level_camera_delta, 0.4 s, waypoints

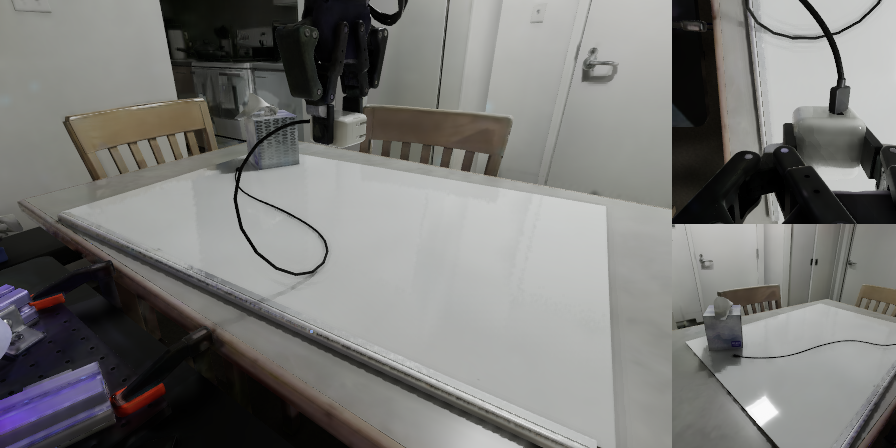R 1 79 386, -2 100 1, 61 0 80, 46. Camera 302, 0 44 90, 100 1 0

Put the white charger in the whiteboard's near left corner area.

R371551594499517498460
